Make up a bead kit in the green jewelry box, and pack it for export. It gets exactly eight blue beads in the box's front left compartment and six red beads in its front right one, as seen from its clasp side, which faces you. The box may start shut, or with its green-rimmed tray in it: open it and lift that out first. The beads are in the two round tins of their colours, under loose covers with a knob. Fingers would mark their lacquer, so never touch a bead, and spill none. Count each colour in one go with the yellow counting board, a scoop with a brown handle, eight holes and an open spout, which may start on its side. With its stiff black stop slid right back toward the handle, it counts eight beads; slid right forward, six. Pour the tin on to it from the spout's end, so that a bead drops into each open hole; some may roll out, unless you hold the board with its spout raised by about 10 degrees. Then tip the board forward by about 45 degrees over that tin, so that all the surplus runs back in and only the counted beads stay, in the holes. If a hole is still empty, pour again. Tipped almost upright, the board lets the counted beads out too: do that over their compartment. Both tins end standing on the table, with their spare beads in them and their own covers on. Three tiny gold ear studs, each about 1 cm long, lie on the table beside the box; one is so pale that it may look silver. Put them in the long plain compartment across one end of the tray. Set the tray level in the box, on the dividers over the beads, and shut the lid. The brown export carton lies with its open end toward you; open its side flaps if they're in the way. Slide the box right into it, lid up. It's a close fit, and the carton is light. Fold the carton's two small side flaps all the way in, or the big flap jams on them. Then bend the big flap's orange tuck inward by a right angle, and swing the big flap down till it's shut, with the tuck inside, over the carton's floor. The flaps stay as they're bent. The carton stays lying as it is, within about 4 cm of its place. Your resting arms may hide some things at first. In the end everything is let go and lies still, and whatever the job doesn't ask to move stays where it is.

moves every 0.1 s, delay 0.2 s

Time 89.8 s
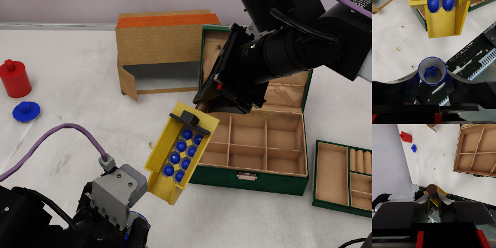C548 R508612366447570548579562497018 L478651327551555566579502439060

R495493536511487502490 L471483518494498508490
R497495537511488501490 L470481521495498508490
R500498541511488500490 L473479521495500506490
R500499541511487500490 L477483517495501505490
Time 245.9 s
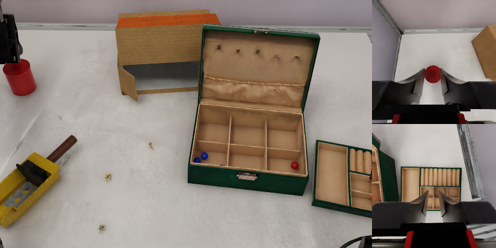C548 R595660368516564575598498481028 L402647441503540592600500497040

R501509495499505503500
R502508495499505503500
R502507496499505503500
R502507496499505502500
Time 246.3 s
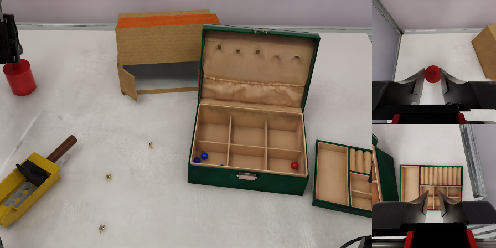C548 R595661367516566574598499480028 L402647441503540592600500497040

R502507496499505502500
R502506496500504502500
R501504497500503501500
hold
R501498501
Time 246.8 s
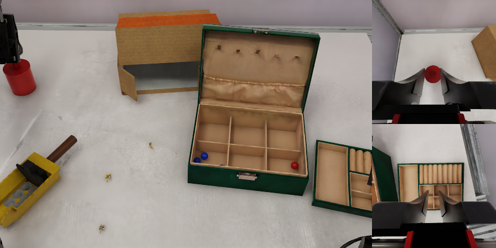C548 R595664366517567572597500477028 L402647441503540592600500497040

R500497502
R500498501
hold
hold
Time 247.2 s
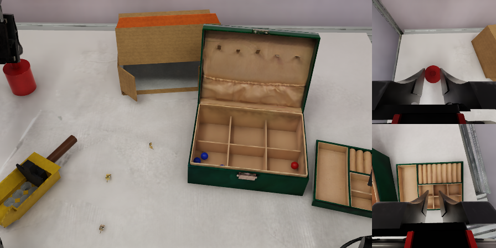C548 R595663366518566573597501475028 L402647441503540592600500497040

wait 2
R500502506503498499500
R502504512505496498500
R503511511505497498500
R502516507503498499500
R501512505
R501508504
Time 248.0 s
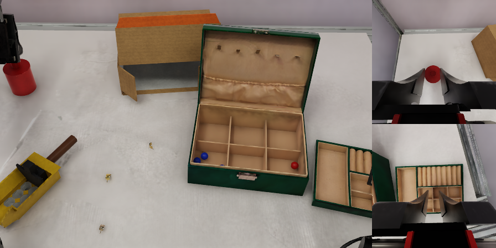C548 R596666368519565574597500476028 L402647441503540592600500497040

R501506504502499499500
R500509501
R499509499
R499509497498499501500
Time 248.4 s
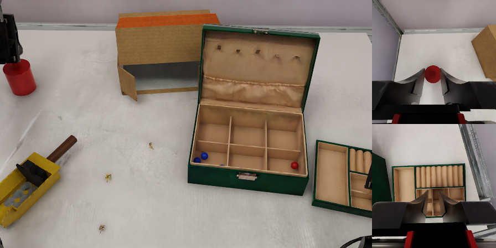C548 R596669368519563575597500475028 L402647441503540592600500497040

R498507496497499501500
R497509495496499502500
R497508495496499502500
R497507495497499502500
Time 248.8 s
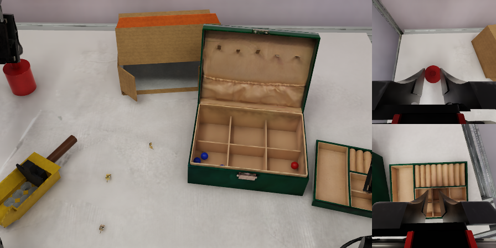C548 R596670368519564575597500476028 L402647441503540592600500497040

R497506495497499501500
R498506496
R498506496
R498506495
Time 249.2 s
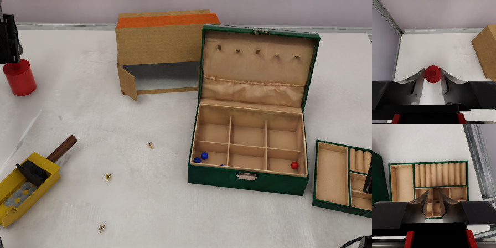C548 R596671368519565574597500476028 L402647441503540592600500497040

R498506496
R498505496
R498504497
R498503497
R499502498
R499501499
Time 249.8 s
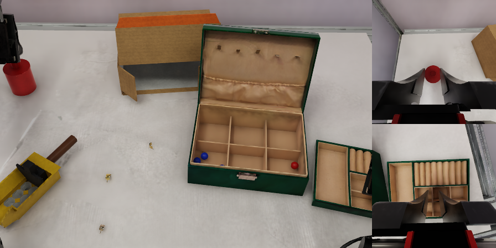C548 R596672367518566573597500476028 L402647441503540592600500497040

hold
hold
hold
R500499501501500501472
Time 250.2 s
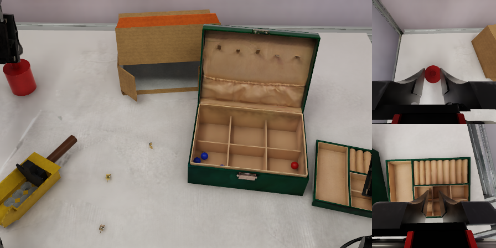C548 R596672366518567572597500476028 L402647441503540592600500497040

R500499501501500500472
R500499501501500500482
hold
hold
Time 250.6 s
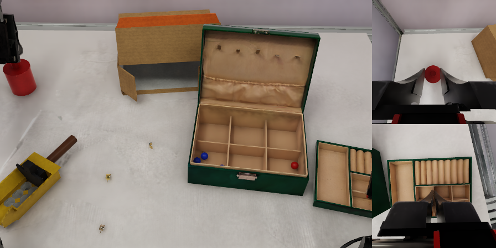C548 R595672366517567573597501477003 L402647441503540592600500497040

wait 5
R497497494497498501497
R493495489494495503497
R493482487493495504497
R495469487492495504497
R502454492495500503497
R509443497499505501497
